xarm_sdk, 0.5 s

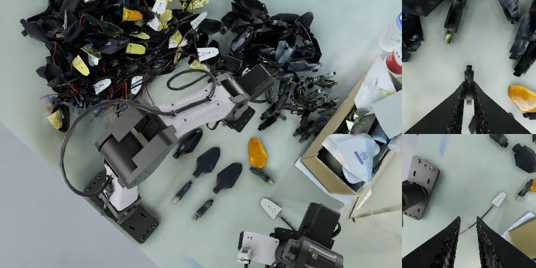R 153 -140 120, -5 11 -99, 87 50 1, 31. L 354 142 24, 14 2 -99, 5 -100 -2, 16. Camera 77 6 1052, 18 15 -97, 65 -76 0
right.set_servo_cartesian([153.0, -139.5, 119.9, 179.7, -6.8, 119.8])
right.set_gripper_position(278)
left.set_servo_cartesian([353.7, 142.5, 24.4, -179.1, -8.4, 2.9])
left.set_gripper_position(142)

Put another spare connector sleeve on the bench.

right.set_servo_cartesian([153.2, -139.5, 119.9, 179.6, -6.8, 119.8])
right.set_gripper_position(286)
left.set_servo_cartesian([288.0, 153.3, 64.6, -179.7, -10.3, 2.2])
left.set_gripper_position(0)
